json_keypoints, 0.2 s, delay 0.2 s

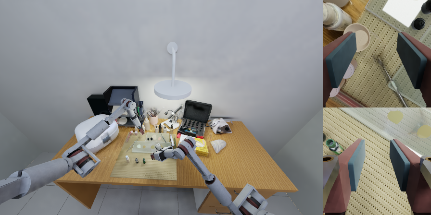R 522 45 89, 51 36 -78, 54 -84 -3, 27. L 735 163 72, 15 -20 -97, -87 -49 -3, 44. Base. Camera 110 0 734, 82 0 -57, -1 -100 -1
{"right": {"points": [461.2, 2.3, 182.8, 509.4, 64.7, 89.4, 534.9, 25.1, 87.9]}, "left": {"points": [716.9, 187.5, 188.0, 707.4, 147.2, 70.9, 762.5, 178.6, 72.9]}, "base": [0.0, 0.0, 0.000]}

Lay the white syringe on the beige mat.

{"right": {"points": [468.5, 4.0, 193.5, 518.4, 59.6, 97.0, 540.0, 20.9, 96.1]}, "left": {"points": [718.9, 194.6, 188.2, 711.6, 150.8, 72.0, 766.4, 186.2, 73.6]}}
